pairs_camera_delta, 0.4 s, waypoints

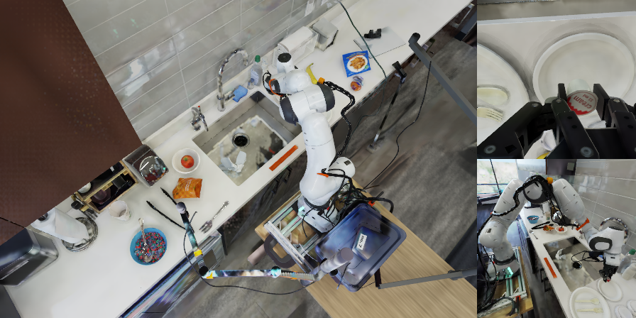R 293 -407 1844, 18 29 94, -63 -70 34, 34. Camera 1713, 0 -46 -89

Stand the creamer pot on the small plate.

position x=+14 y=-7 z=+66 rotation rx=-1.1 ry=+0.7 rz=+0.8 grip=-33
